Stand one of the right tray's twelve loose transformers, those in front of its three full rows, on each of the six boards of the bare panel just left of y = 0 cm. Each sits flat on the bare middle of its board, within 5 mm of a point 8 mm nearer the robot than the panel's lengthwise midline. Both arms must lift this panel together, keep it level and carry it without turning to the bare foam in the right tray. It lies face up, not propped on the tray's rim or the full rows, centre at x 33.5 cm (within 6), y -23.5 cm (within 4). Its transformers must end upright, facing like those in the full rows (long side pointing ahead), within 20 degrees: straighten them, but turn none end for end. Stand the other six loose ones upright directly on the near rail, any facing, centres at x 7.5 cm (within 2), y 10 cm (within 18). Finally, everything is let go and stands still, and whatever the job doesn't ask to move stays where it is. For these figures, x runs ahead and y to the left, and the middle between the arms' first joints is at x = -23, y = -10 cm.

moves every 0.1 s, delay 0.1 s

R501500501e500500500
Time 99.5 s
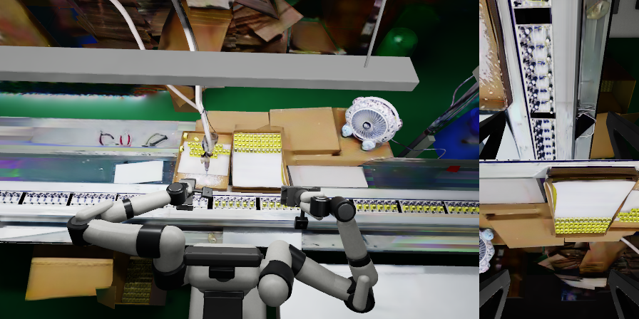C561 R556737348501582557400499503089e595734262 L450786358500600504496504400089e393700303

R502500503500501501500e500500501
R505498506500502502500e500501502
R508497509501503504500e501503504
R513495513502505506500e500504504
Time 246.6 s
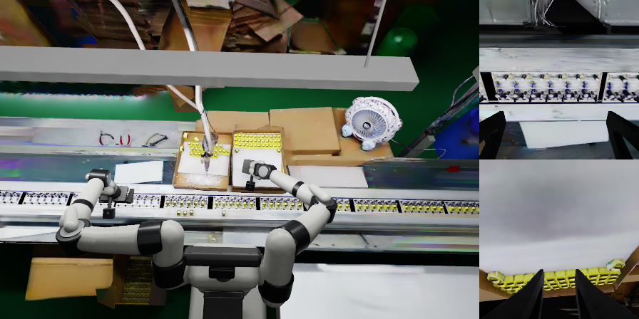C561 R525808412505586551402496517028e573722327 L375795358499600500400499502089e389698297

R554503539508503500500
R549503538507503500500
R541504537506502500500
R524507535503501501500
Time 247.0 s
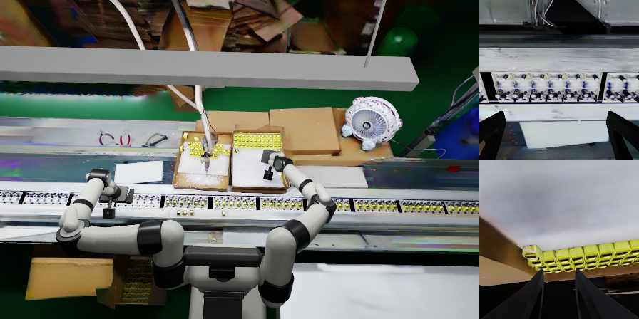C561 R549808429509579561403494522028e571724328 L375795358499600500400499502089e389698297

R512511533
R499514524
R491515515e459512518
R489515506500499502500e474511510
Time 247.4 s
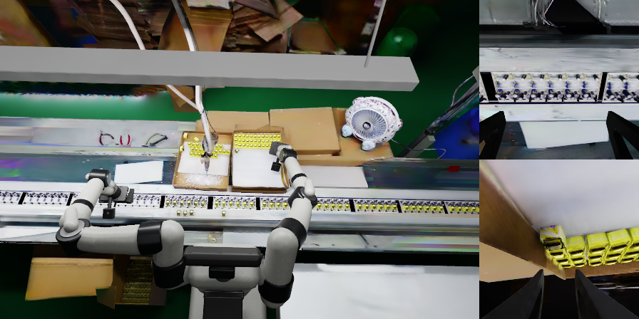C561 R557811442510577563403494523028e558729336 L375795358499600500400499502089e389698297

R491515500
R497514497500500500500
R500509498
R500504500
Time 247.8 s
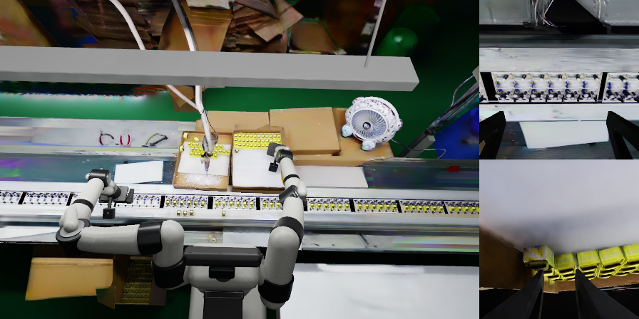C561 R555816442509577563403493522028e551732339 L375795358499600500400499502089e389698297

R499503500
R500502499
R500502498
R500502498
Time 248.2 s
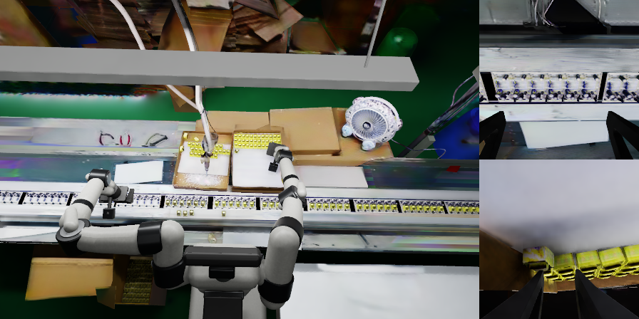C561 R555816443509577564403493522028e551733339 L375795358499600500400499502089e389698297

hold
R503502499
R506504499
R504505497
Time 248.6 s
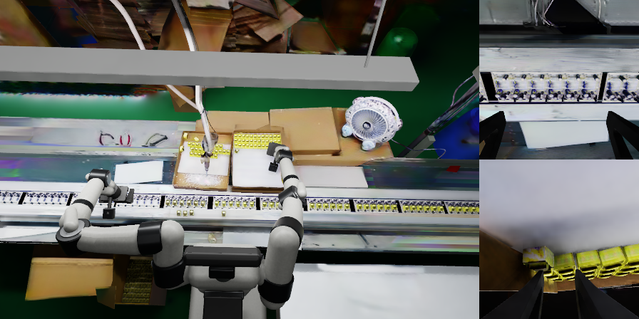C561 R556816443509576564403492523028e551733339 L375795358499600500400499502089e389698297

R498506493
R496504493
R502504492e510500496
R503505491497501500500e513502494
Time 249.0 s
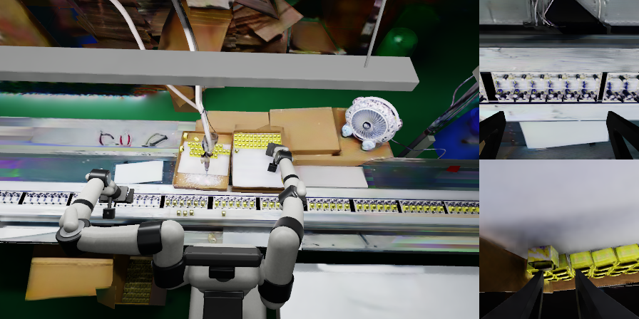C561 R553816442507576564403491521028e551732338 L375795358499600500400499502089e389698297

R504505489497501499500
R501504488496500500500
R501505486496500500500
R501504487496500500500
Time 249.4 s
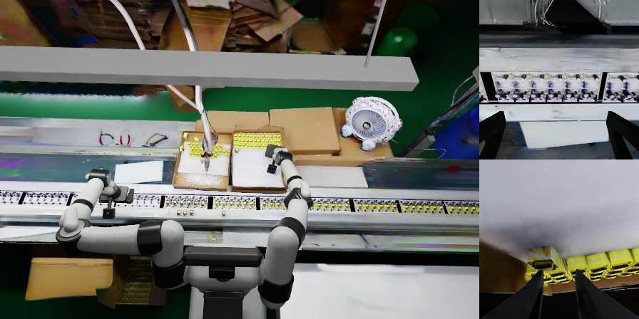C561 R552816440506578562403491521028e556732336 L375795358499600500400499502089e389698297

R501505487496500499500
R501498491
R503492493
R504490497
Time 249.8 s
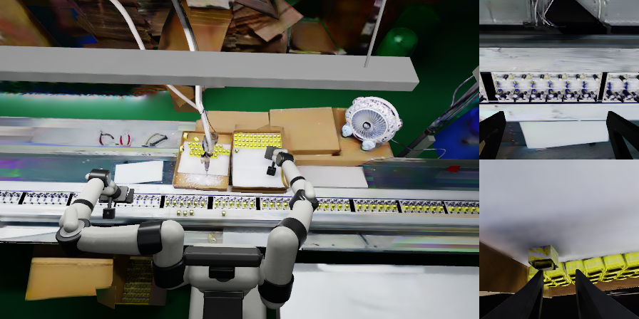C561 R551816436506580560403492521028e560731334 L375795358499600500400499502089e389698297

R505491499
R504493500500497498500
R504497498499494497500
R506498498498489495500
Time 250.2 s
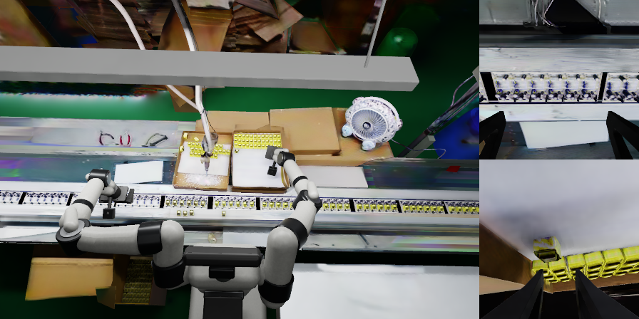C561 R552814435505581559402492519028e563729333 L375795358499600500400499502089e389698297

R508498498498487494500
R505500499499490496500
R497503500500494498500
R497503500
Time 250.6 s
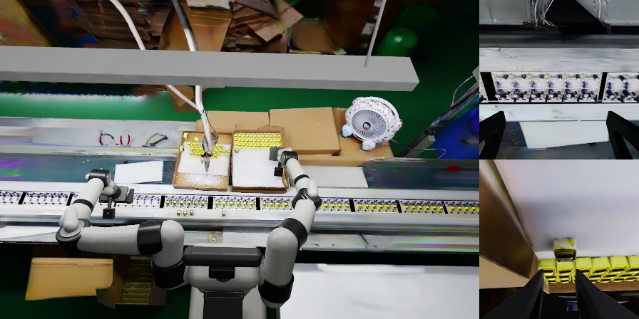C561 R555814434502581558400499505028e562728334 L375795358499600500400499502089e389698297

hold
hold
hold
R499501501500498499509
R498502501500496500509
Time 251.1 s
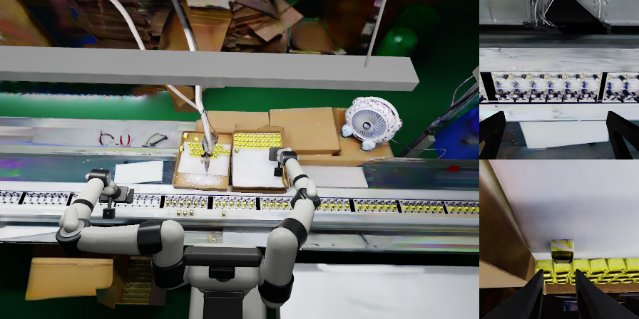C561 R554815434502581558400500503030e561728335 L375795358499600500400499502089e389698297

R497505501501497500505
R498507500
R498509499
R499507501
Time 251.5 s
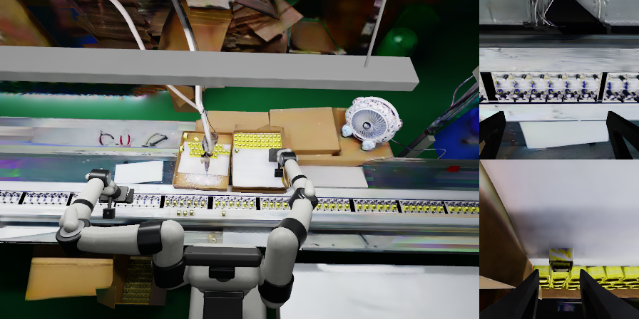C561 R554817434500581558400500500036e559729335 L375795358499600500400499502089e389698297

R499503502
R498500502
R498499501
R499499501
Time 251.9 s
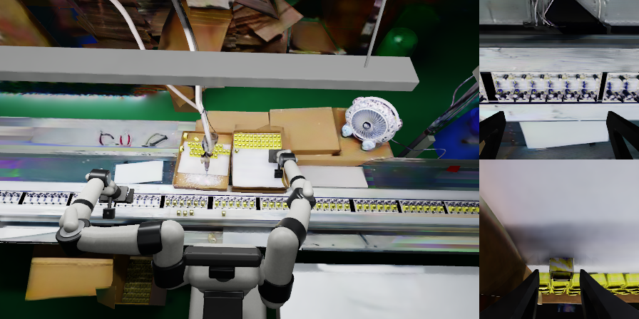C561 R554818434500581558400500500036e558730336 L375795358499600500400499502089e389698297

hold
R501499502
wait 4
R499500500501499500474
R500500500501499500474
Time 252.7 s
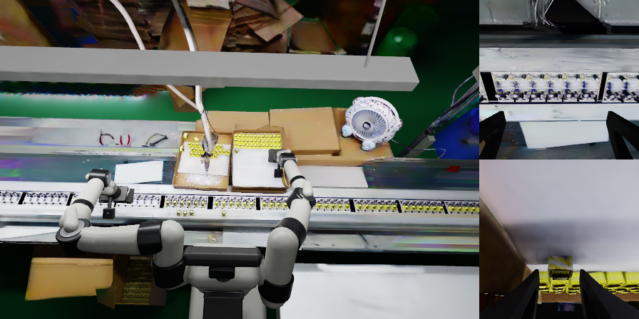C561 R554818435500581559400500500030e558730336 L375795358499600500400499502089e389698297

R500500499500500500486
R501501499500500500493
R501501499500500500493
R502501499500500500493
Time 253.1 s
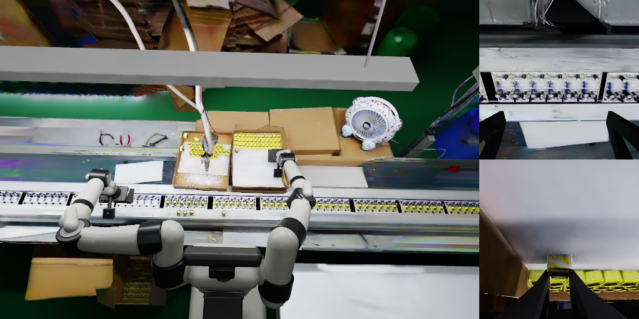C561 R553818435500580559400500500017e558730335 L375795358499600500400499502089e389698297

R502500499
hold
R501495498
R499489497
R502482488
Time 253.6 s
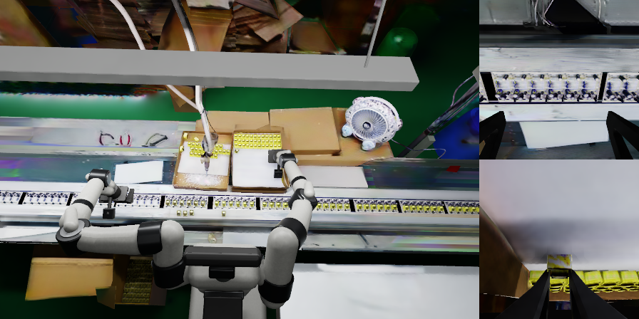C561 R553818434499581559400499499017e561729334 L375795358499600500400499502089e389698297

R504476480
R495477469
R484481460
R460489459
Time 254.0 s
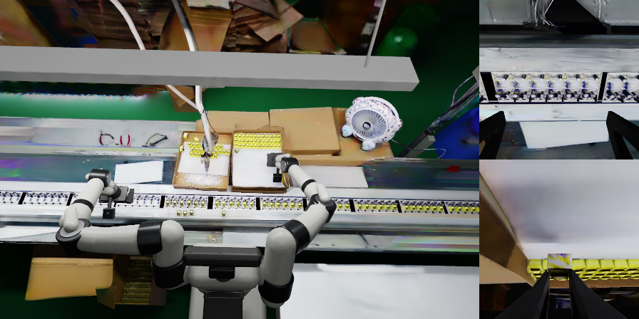C561 R549811423499581559400500499017e573723327 L375795358499600500400499502089e389698297

R447493464500501500490
R439494467
R437493467
R438494467500501500490
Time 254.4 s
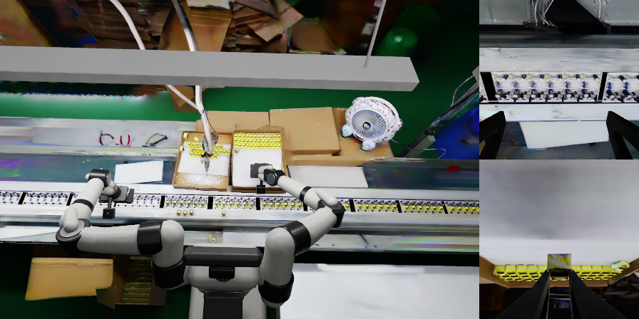C561 R528809408500581559400500500017e577721323 L375795358499600500400499502089e389698297

R434495466
R437498458
R444503449
R453509443
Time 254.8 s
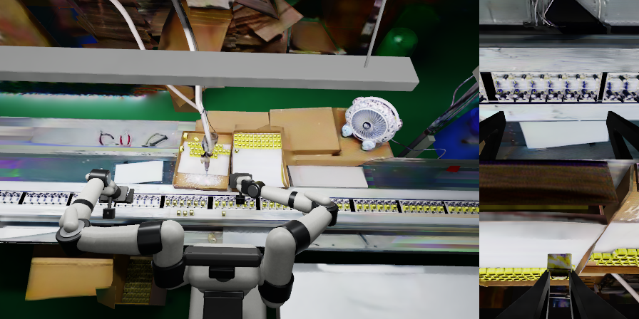C561 R504808392501581559400500502017e574725324 L375795358499600500400499502089e389698297

R457511443
R458514443
R458516444
R466519455
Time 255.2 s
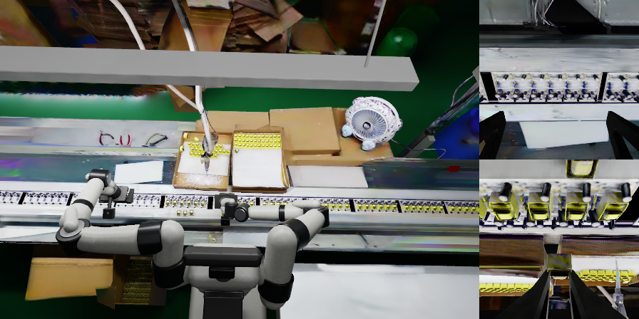C561 R488814370502581559400501502017e569735323 L375795358499600500400499502089e389698297

R473522464
R487523482
R494522491
R497516498
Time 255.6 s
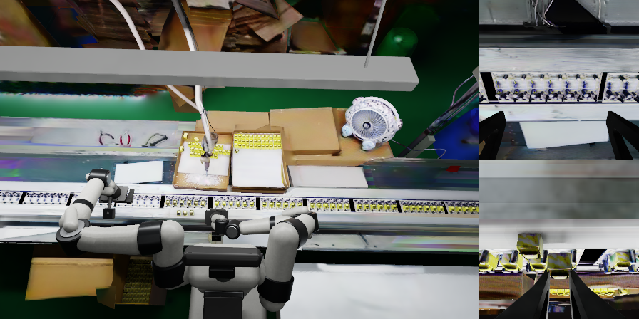C561 R480823357501581558400500502017e563746321 L375795358499600500400499502089e389698297

R496510500
R495504500
R496500501
R498500501
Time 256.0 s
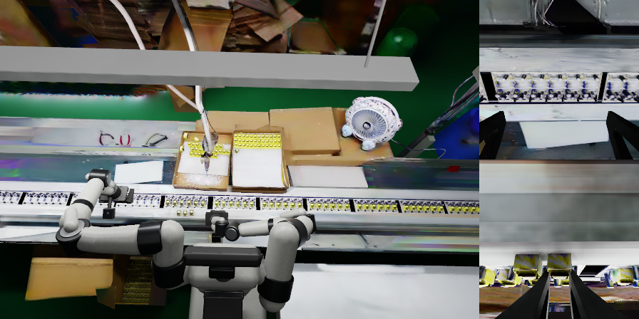C561 R480827357501581559400500502017e562748321 L375795358499600500400499502089e389698297

R498500500
hold
R498500500
R498500500
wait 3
R500500500500500500514
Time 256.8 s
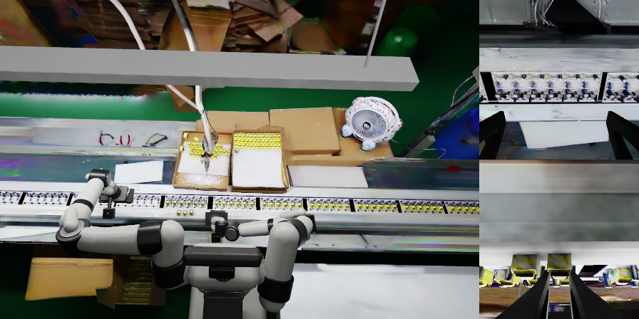C561 R479827357501581559400500501017e562748321 L375795358499600500400499502089e389698297

R500500500500500500512
R500500500500500500510
hold
hold
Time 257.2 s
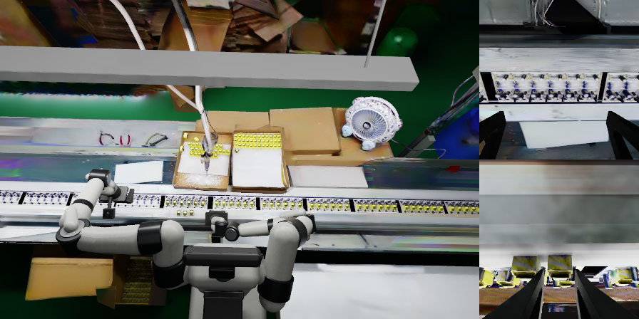C561 R479827356501581559400500502028e562748321 L375795358499600500400499502089e389698297

hold
R500494501
R500489501
R502480503
R506475507499501499500
R519478523493504499500
R528481540489507499500
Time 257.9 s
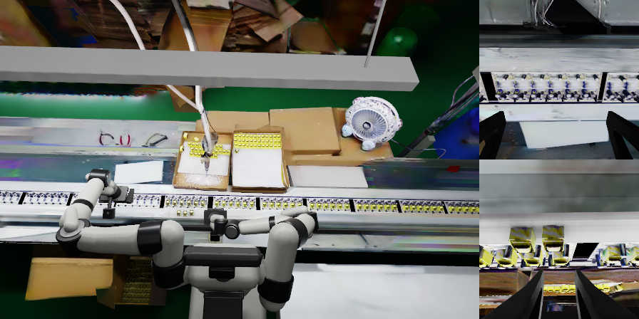C561 R479819357499583556400498501028e564744322 L375795358499600500400499502089e389698297

R536479554489508500500
R537482551486507500500
R540486553488505499500
R541487558493504499500
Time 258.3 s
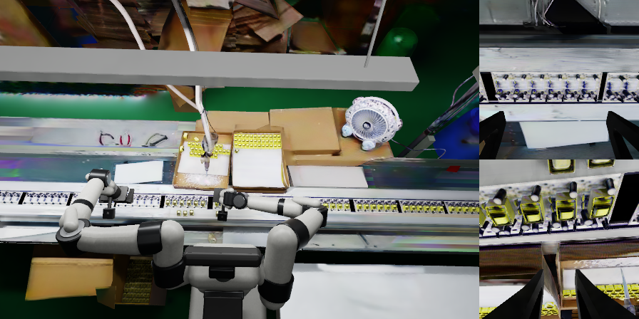C561 R491812377503591541401498511028e569734325 L375795358499600500400499502089e389698297

R533492559500503498500
R524495562505501497500
R508498563510499496500
R497498564514499495500
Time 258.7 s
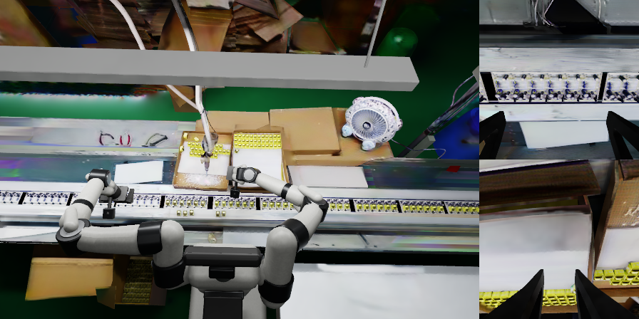C561 R505810402508590542401502516028e566729330 L375795358499600500400499502089e389698297

R492498561514499495500
R492500559513498496500
R495504550509498497500
R497508541504499499500
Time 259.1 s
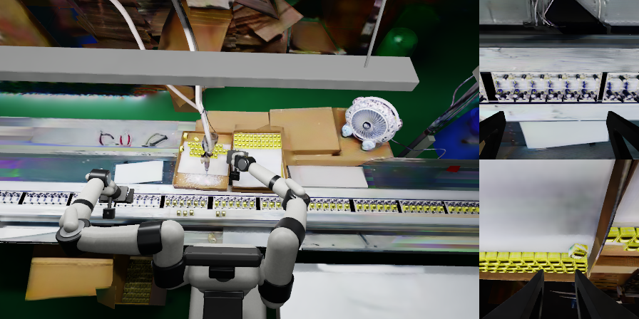C561 R506809429514579559401506516028e551732336 L375795358499600500400499502089e389698297

R496512527
R495512518
R494513507
R494512501500500500500
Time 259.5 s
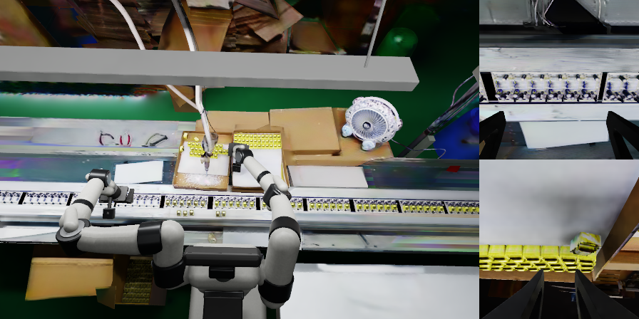C561 R507813440515577562401507516028e536732340 L375795358499600500400499502089e389698297

R495511498
R497509498501500500500
R500504500
hold
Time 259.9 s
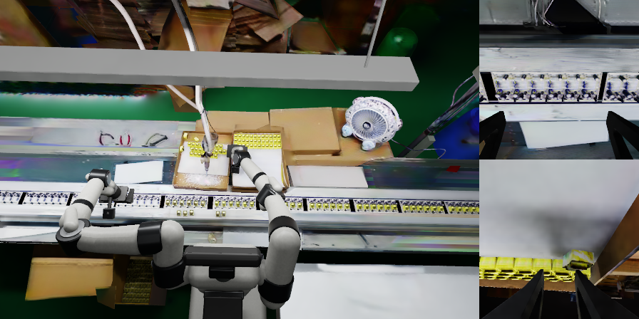C561 R506816440515577562401507515028e532733341 L375795358499600500400499502089e389698297

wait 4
R503502499
R505503499
R505504498
R506504497
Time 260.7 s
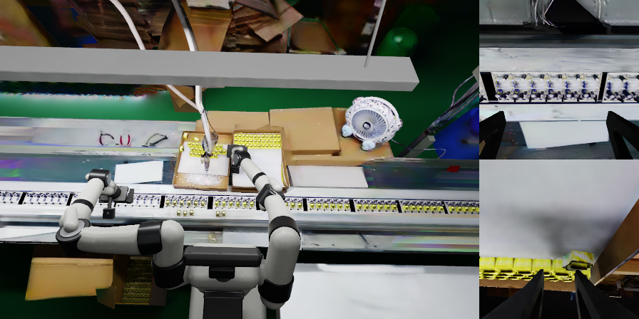C561 R506816441515576563401507515028e532733341 L375795358499600500400499502089e389698297

R507504495
R507504493498501500500
R507504493497501500500
R508504494497501499500
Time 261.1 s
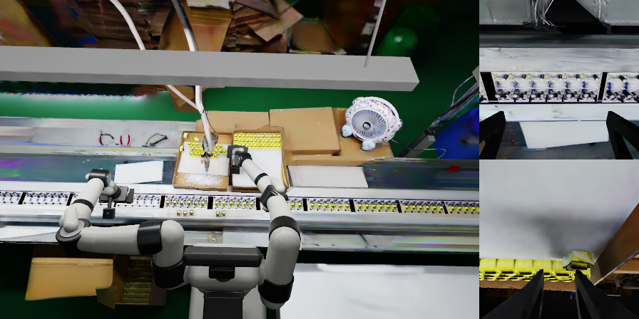C561 R506817440513576563401505515028e535734340 L375795358499600500400499502089e389698297

R507503492497500499500
R509503489496500499500
R511504487496501499500
R511503488496501498500
